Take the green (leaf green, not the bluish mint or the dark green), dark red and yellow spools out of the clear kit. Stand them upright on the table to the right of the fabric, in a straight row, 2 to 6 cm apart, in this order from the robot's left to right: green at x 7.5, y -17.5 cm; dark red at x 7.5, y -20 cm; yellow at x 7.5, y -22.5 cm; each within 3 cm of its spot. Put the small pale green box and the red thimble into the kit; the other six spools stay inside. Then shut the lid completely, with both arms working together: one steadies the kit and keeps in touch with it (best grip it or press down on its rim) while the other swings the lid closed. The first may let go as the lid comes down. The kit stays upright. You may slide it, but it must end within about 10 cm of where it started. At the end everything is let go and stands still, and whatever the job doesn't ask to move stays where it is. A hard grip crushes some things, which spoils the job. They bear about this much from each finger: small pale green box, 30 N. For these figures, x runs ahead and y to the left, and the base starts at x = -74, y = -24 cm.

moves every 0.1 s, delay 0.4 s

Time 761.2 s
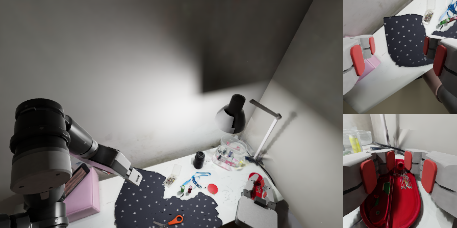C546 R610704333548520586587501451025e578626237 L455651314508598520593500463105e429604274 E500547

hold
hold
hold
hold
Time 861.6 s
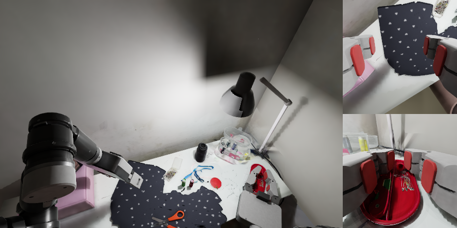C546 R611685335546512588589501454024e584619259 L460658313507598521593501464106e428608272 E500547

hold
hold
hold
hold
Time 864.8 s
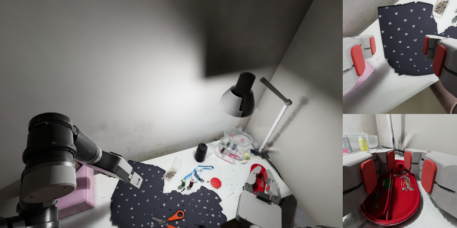C546 R611685335546512588589501454024e584619259 L460658313507598521593501464104e428608272 E500547

R500499499
hold
R500499499
R500499498
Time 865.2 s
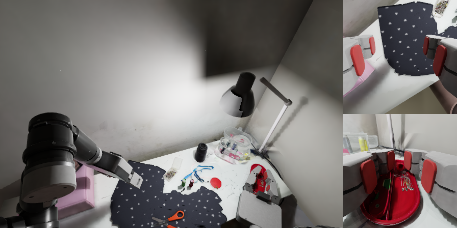C546 R611685335546512588589501454024e584619259 L460658313507598521593501464106e428608272 E500547

hold
R500501499
hold
hold
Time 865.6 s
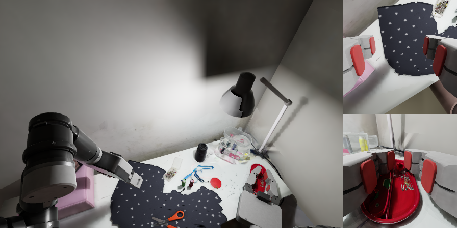C546 R611685335546512588589501454024e584619259 L460658313507598521593501464105e428608272 E500547

hold
hold
hold
hold
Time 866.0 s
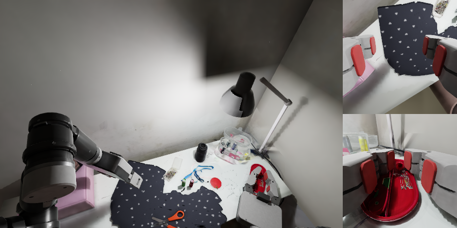C546 R611685334546512588589501454024e584620258 L460658313507598521593501464105e428608272 E500547

hold
hold
hold
hold
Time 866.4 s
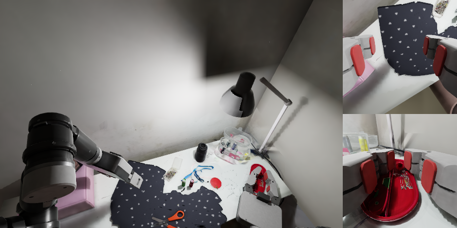C546 R611685334546512588589501454024e584620258 L460658313507598521593501464106e428608272 E500547

hold
hold
hold
hold
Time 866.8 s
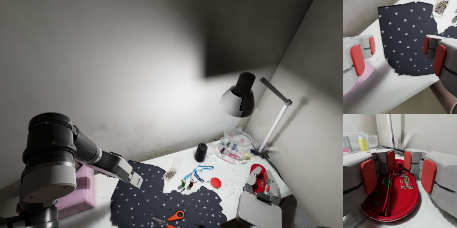C546 R611685334546512588589501454024e584620258 L460658313507598521593501464105e428608272 E500547

hold
hold
hold
hold
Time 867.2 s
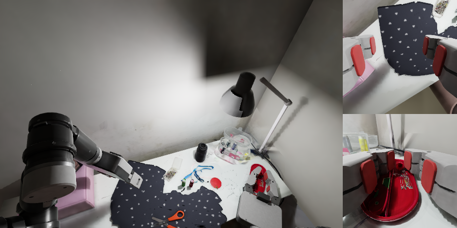C546 R611685334546512588589501454024e584620258 L460658313507598521593501464104e428608272 E500547

hold
hold
hold
hold
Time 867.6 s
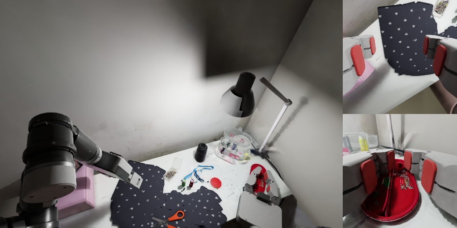C546 R611685334546512588589501454024e584620258 L460658313507598521593501464105e428608272 E500547

hold
hold
hold
hold
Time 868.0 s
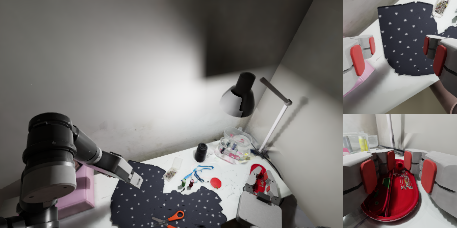C546 R611685334546512588589501454024e584620258 L460658313507598521593501464105e428608272 E500547

hold
hold
hold
hold
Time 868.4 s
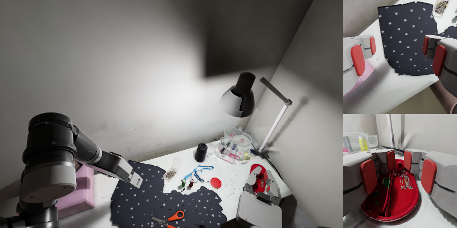C546 R611685334546512588589501454024e584620258 L460658313507598521593501464104e428608272 E500547

hold
hold
hold
hold
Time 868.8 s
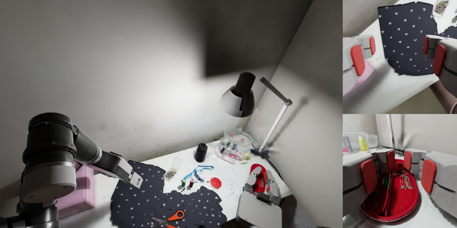C546 R611685334546512588589501454024e584620258 L460658313507598521593501464105e428608272 E500547

hold
hold
hold
hold
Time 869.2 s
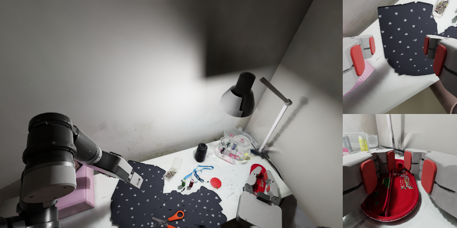C546 R611685334546512588589501454024e584620258 L460658313507598521593501464105e428608272 E500547

hold
hold
hold
hold
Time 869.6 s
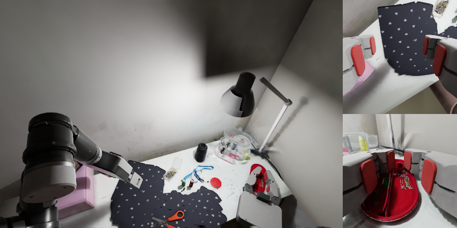C546 R611685334546512588589501454024e584620258 L460658313507598521593501464105e428608272 E500547

hold
hold
hold
hold
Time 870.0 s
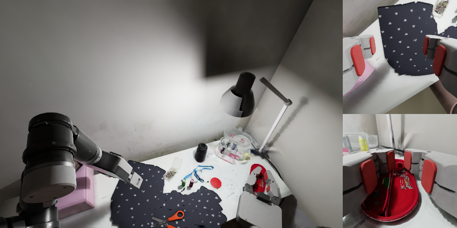C546 R611685334546512588589501454024e584620258 L460658313507598521593501464105e428608272 E500547

hold
hold
hold
hold
